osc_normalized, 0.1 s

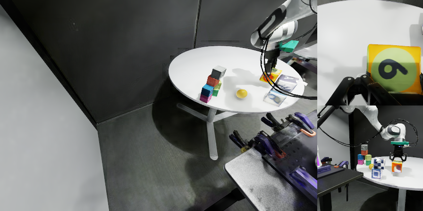R 491 -420 88, -38 -12 -92, -31 95 0, 71. Camera 132 545 598, 65 -26 -71, -43 -90 -7

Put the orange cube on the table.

[0.000, 0.000, 0.000, 0.000, 0.000, 0.000, 0.30]
